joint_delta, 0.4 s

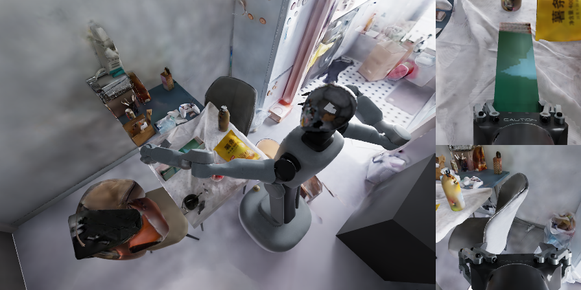R joints -135 50 111 122 56 -30 -49, 300 -448 219, 76 31 -57, 38 -93 1, 101. L joints 130 42 -54 -46 -74 -25 75, 536 440 78, 5 -52 -85, -99 -10 1, 72. Camera -98 659 1201, 41 -35 -84, -65 -76 0

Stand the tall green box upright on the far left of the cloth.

L497499499498499500499460
